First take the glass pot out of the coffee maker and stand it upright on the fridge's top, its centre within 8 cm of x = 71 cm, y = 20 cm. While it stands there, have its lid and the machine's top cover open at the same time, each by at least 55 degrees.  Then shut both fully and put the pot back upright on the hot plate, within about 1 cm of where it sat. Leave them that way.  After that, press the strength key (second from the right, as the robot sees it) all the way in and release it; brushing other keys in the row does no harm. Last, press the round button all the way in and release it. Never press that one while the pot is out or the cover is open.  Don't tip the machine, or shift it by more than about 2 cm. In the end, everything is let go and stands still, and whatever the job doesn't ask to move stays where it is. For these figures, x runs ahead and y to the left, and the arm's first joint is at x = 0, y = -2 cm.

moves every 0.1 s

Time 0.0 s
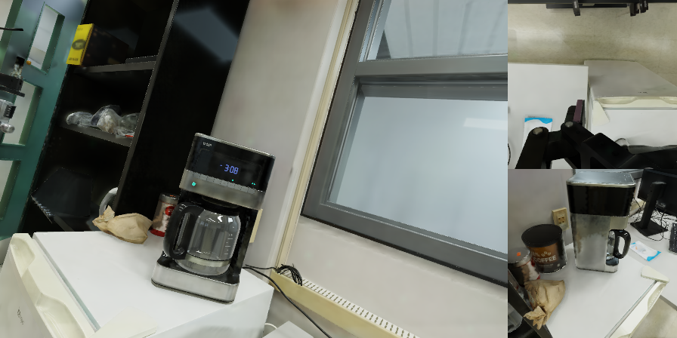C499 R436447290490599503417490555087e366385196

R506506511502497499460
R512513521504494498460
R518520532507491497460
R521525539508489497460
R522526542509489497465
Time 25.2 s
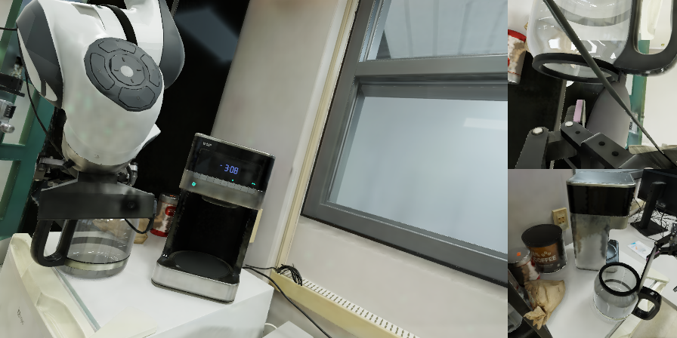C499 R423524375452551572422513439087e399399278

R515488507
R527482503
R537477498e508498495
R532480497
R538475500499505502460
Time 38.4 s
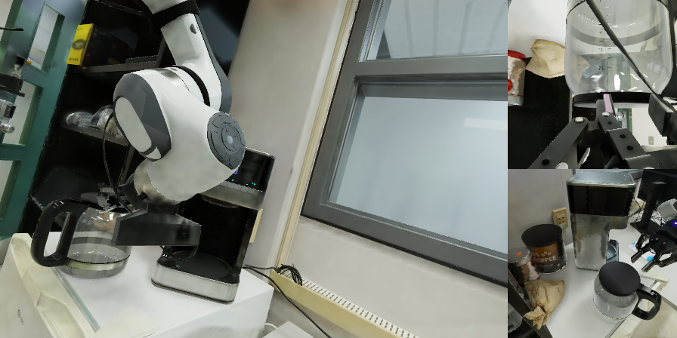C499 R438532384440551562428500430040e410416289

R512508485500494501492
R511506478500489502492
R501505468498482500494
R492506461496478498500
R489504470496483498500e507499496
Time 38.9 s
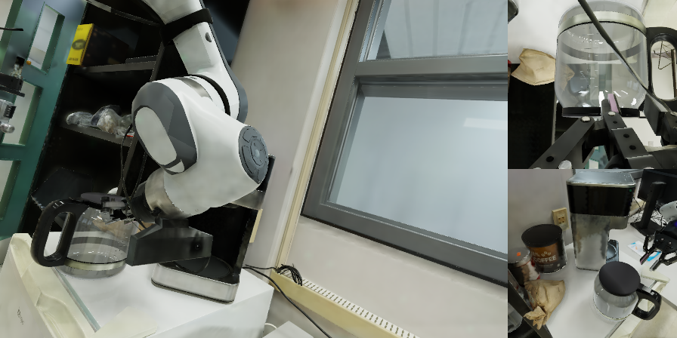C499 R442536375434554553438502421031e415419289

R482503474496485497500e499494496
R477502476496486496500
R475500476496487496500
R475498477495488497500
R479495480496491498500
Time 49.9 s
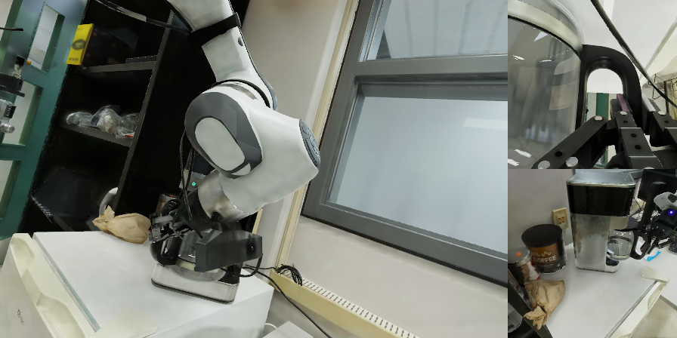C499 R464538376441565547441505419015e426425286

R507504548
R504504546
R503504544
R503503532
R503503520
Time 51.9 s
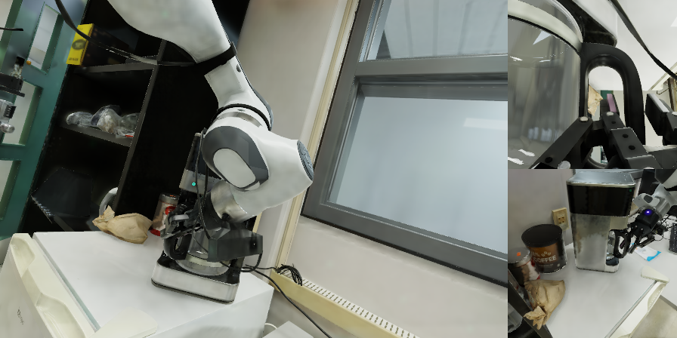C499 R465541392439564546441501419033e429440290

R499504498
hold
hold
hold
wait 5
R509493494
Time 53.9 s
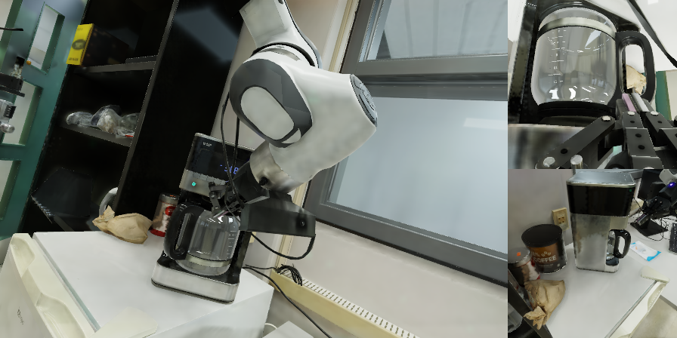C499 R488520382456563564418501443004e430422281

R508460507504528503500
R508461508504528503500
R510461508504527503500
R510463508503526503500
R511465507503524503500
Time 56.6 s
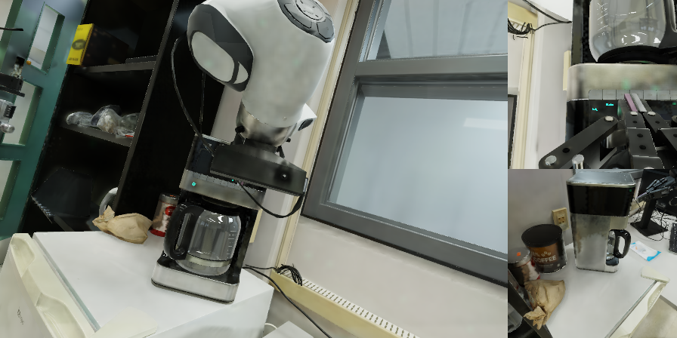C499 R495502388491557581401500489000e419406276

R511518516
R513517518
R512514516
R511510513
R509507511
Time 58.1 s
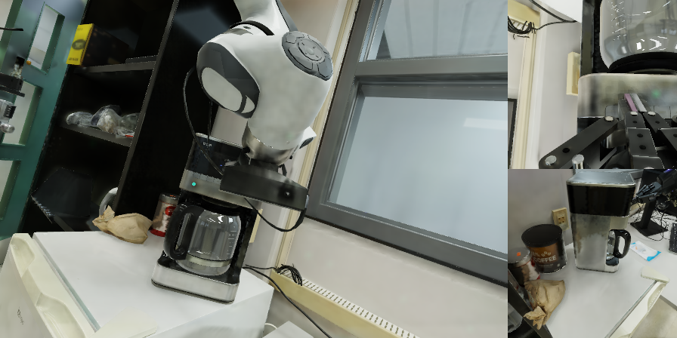C499 R499507395491557582401501488000e422414281

R497499505
R497499505
R497499505
R497499505
R497499505
R497499505
R498499495
R498499486
R490501479
R481502474
R464503476
R450501479
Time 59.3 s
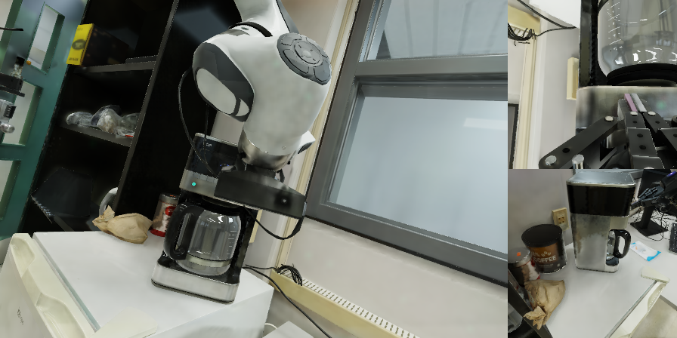C499 R497510392491556582401500489000e422413280

R450498482
R445498483
R443499482
R448499482
R450499482497499499500
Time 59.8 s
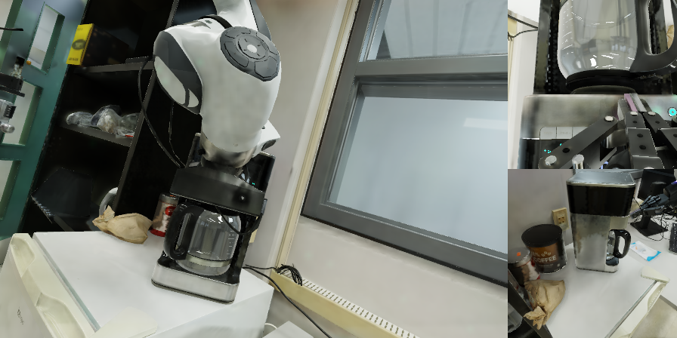C499 R481512391490556582401499488000e417407278

R455499484497499499500
R463497485
R473496491
R481495496
R486495499
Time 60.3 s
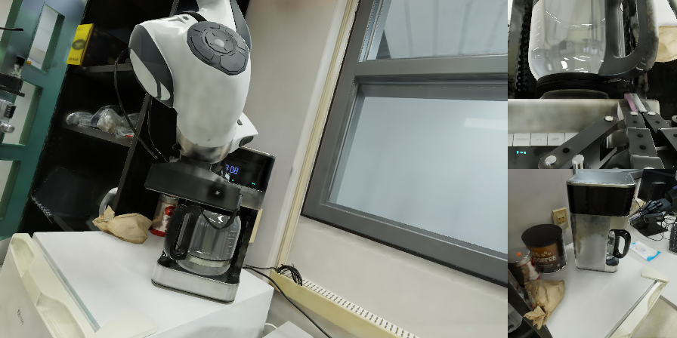C499 R472513392489556582401499487000e413405278

R490495498
R492494496
R494494495
R495494494
R495495494
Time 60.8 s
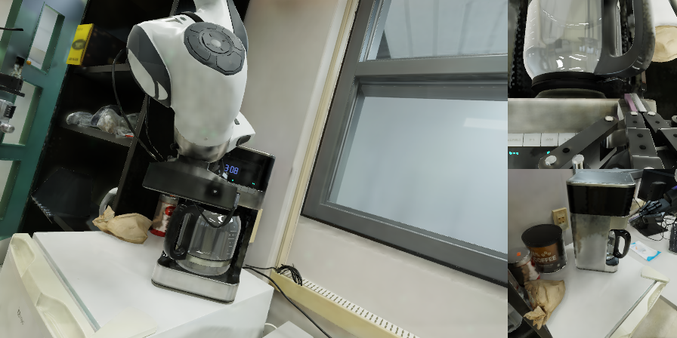C499 R471513392489557582401499487000e413405278

R495495497
R494495500
R494496502
R495497503
R497498505
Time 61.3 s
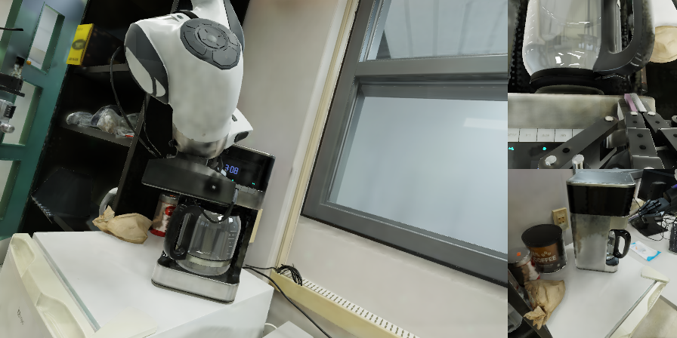C499 R471513393490557581401501487000e412404278

R497497507
R497498507
R498498506
R498498506
R498498506
R497498506
R497498506
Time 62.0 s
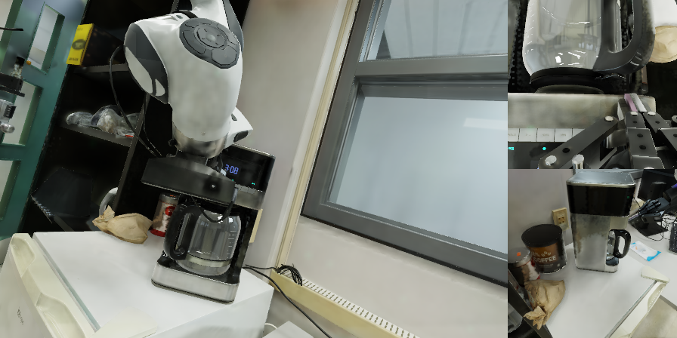C499 R471513393490558581401500488000e412404278

R497498506
R497498506
R497498496
R497498485
R498496471500500500540
R498495459500500500540
R497494461501500500540
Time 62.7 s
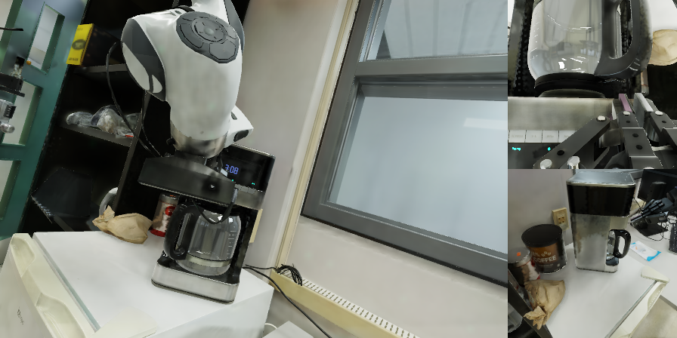C499 R472513389492559581401501489015e411403277

R495490460501499500540
R493487462502498501540
R492487464502498501540
R492487466502497501540
R491490471501497501540
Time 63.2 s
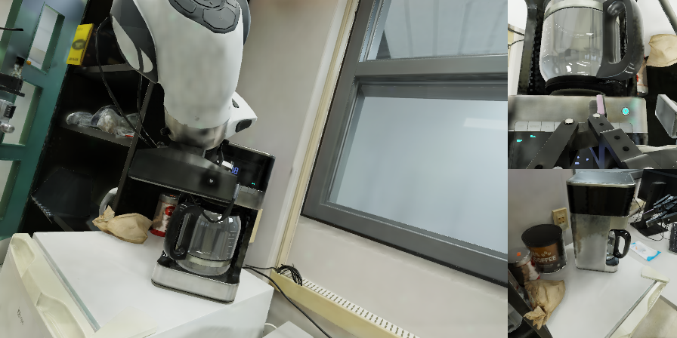C499 R473510380493558581400501491057e411398271

R491491475501497501534
R491493477501497501526
R491493478501496501518
R492494478501496501509
R492493478501496500500
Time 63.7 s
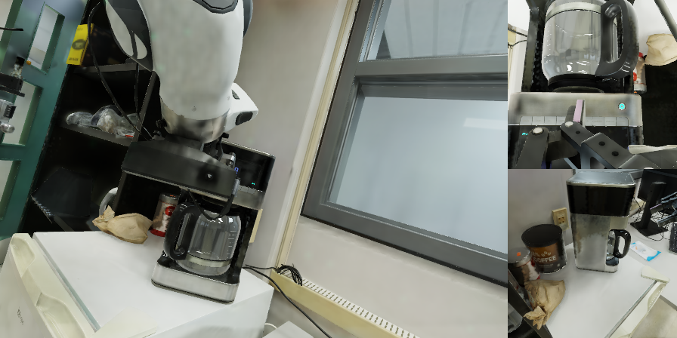C499 R473508376493558581400500491087e410396269

R492493478501496500500
R492494481501496500500
R491495484501496501500
R492497486501496501500
R492498487500496501500
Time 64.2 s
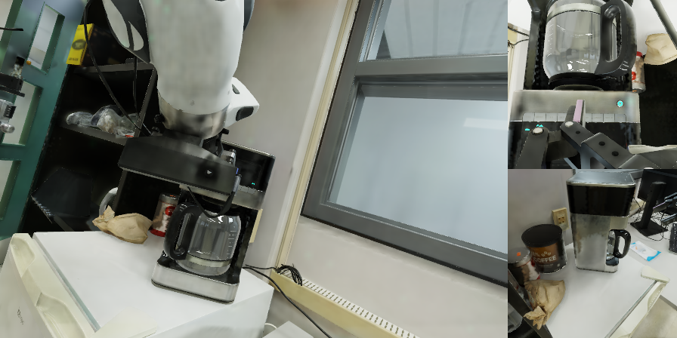C499 R473507374493558581400501491087e409394267

R492498488500497501500
R493498488500497501500
R494497489
R496497492
R498498496
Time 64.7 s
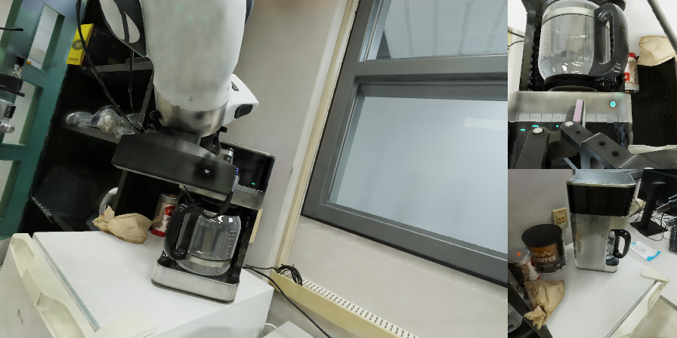C499 R471507371490558581401500488087e409393265

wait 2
R500502502
R500502502
R500502502
R500502502
R500502502
R500502502
R500502502
R500502502
R501502502
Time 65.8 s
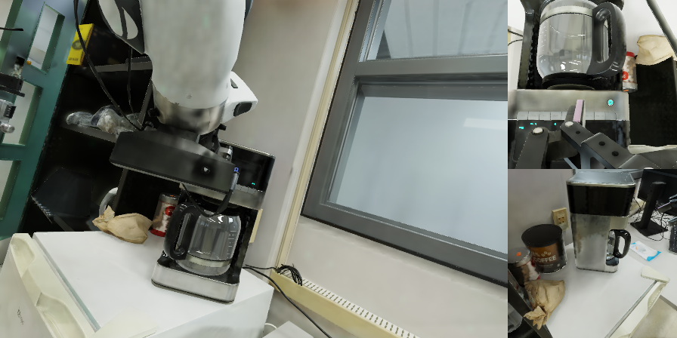C499 R471506371490558581401500488087e409393264

R501502501
R502502501
R502502501
R502501501
R502501501
R502500501
R502500501
R502500501
R502500501
R502500501
R502500501
R502500501
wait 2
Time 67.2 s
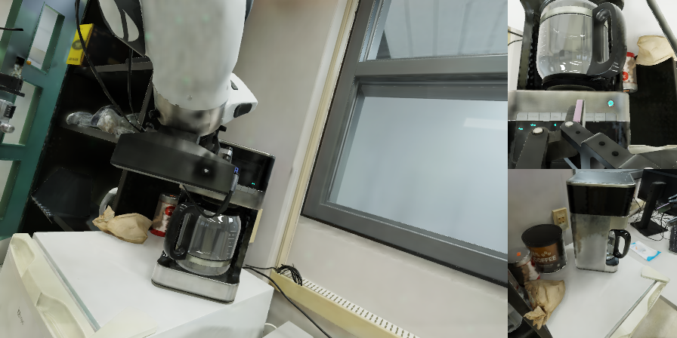C499 R471507371490558581401500488087e409393265

hold
hold
hold
hold
hold
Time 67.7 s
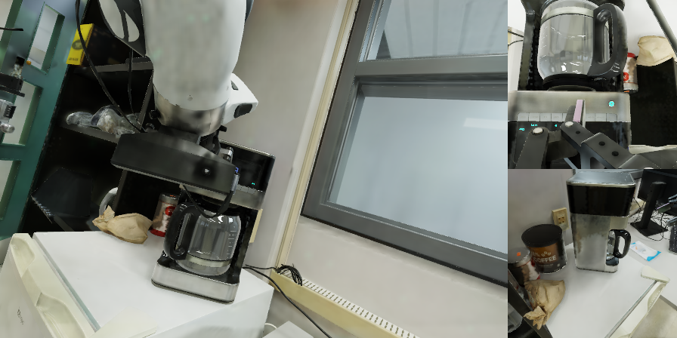C499 R471507371490558581401500488087e409393265

done
